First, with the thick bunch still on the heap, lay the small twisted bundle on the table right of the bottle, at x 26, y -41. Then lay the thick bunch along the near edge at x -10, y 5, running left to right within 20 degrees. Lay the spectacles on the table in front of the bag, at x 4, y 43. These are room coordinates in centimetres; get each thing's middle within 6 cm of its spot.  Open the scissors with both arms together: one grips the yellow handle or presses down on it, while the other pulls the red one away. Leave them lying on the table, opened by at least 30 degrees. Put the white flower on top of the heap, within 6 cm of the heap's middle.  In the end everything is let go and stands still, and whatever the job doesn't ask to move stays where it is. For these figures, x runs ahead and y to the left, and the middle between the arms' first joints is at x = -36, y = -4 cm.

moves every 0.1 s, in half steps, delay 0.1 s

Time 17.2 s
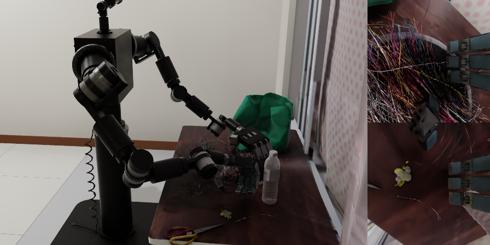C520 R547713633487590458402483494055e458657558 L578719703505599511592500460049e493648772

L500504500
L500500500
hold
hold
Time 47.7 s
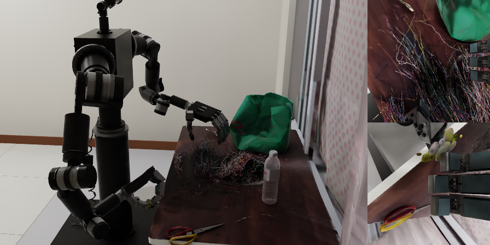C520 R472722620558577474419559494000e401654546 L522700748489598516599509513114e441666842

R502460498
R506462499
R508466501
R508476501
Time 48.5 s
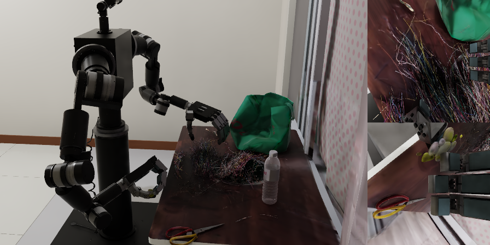C520 R474711620558577474419559494000e401648540 L522700748489598516599509513114e441666842

hold
R513498513
R529498525498500504500
R551496545499502506500
R566496560499502508500
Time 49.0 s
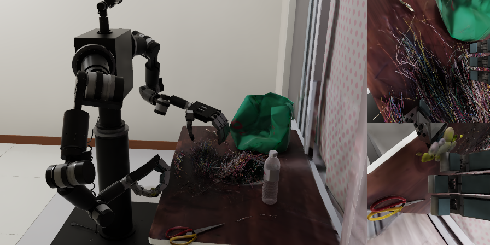C520 R478711624556578473418557494000e403650541 L522700748489598516599509513114e441666842

R582494576497500510500
R593494585497500512500
R599492589497502512500
R600490591497502512500
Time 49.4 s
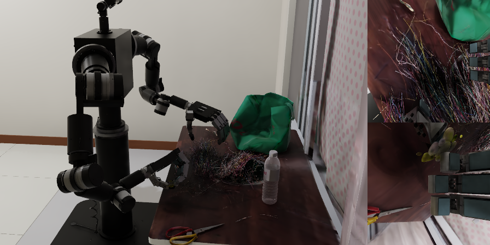C520 R496711640549582471413549493000e410658549 L522700748489598516599509513114e441666842

R598490593499500512500
R598490593499500512500
R600492591497502512500
R600490591497502512500
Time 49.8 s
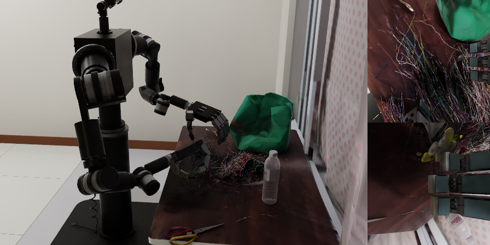C520 R516709658541586469409541493000e422668565 L522700748489598516599509513114e441666842

R598490593499500512500
R598490593499500512500
R598488593497502512500
R596488593497502512500
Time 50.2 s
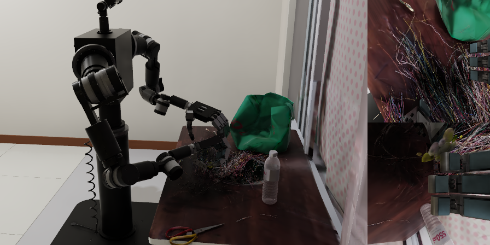C520 R540709679531589466405531493000e441672589 L522700748489598516599509513114e441666842

R587494586499500510500
R582498578499500508500
R571512565
R562520558500500502500
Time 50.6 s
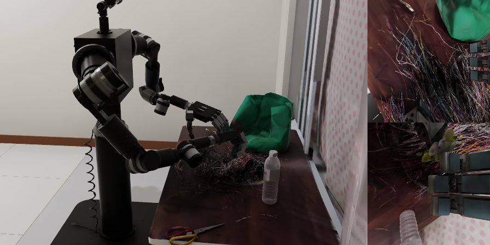C520 R557710695525590464403524494000e458666607 L522700748489598516599509513114e441666842

R555528547
R544530542
R533522531
R524514524
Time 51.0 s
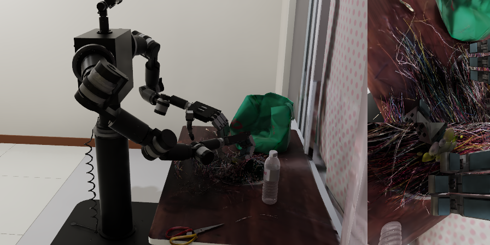C520 R566717703524590465403523494000e470658617 L522700748489598516599509513114e441666842

R516502515498498500516
R507488509498498502516
R500490504499500508521
R496494502499500512512
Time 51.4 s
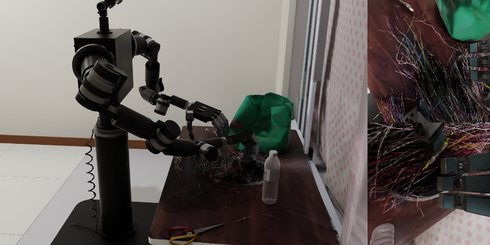C520 R567716706522591464402521493028e473655621 L522700748489598516599509513114e441666842

R488496501500500516518
R482494502500500518514
R476490498500500516515
R472484499499500514510
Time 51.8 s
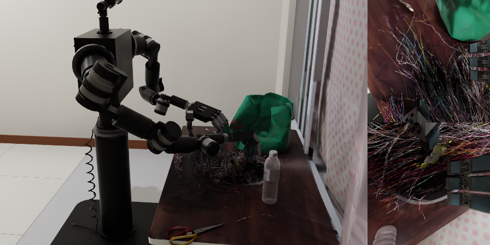C520 R564714706512593464401510493054e473655620 L522700748489598516599509513114e441666842

R482492500499502510500
R494500501
Re505498493
Re509498491
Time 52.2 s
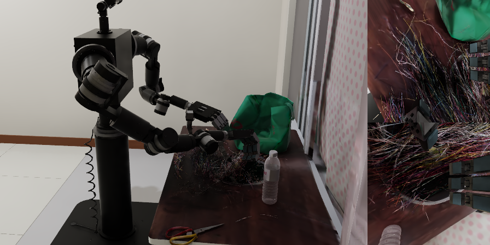C520 R561714707505593465400504494056e471656620 L522700748489598516599509513114e441666842

R505498493
R506498495
hold
hold
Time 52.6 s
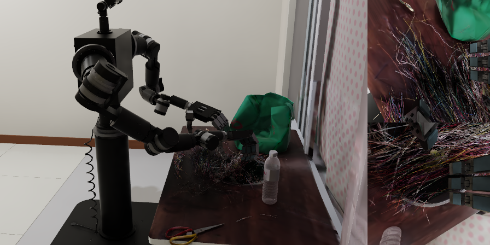C520 R561714706506593463400504493056e471656620 L522700748489598516599509513114e441666842

hold
hold
hold
hold
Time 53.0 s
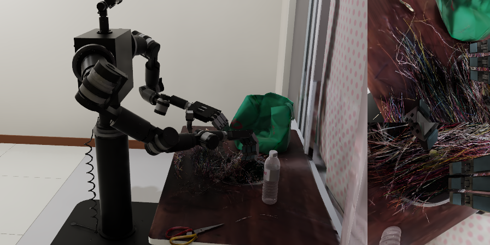C520 R561714706507593463400505493056e471657619 L522700748489598516599509513114e441666842

R493488487
R487478473
R477466452
R470456437
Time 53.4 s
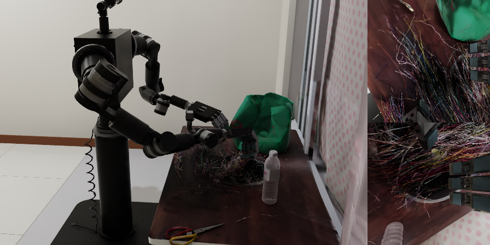C520 R560709703507593464400505493056e469659615 L522700748489598516599509513114e441666842

R464460421500500502500
R459468414
R456486404502498502500
R452498398504498504500
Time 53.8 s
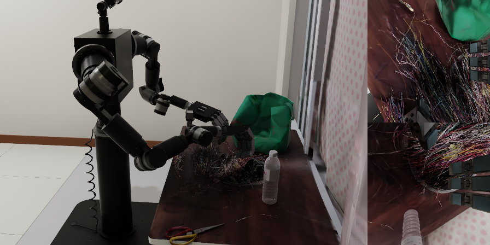C520 R551700685508594465400505492056e461665595 L522700748489598516599509513114e441666842

R446506387503498506500
R444506383502496504500
R444506381502496504500
R442506379503498506500
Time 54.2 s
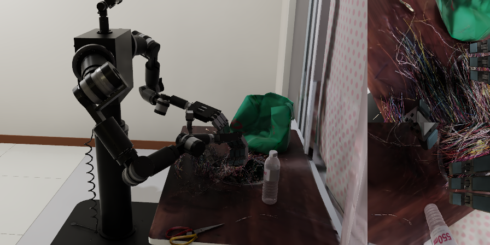C520 R539701661505594467401502489056e453663569 L522700748489598516599509513114e441666842

R442504379502498504516
R442506379502498504516
R442506379505498506500
R444504379505498506500
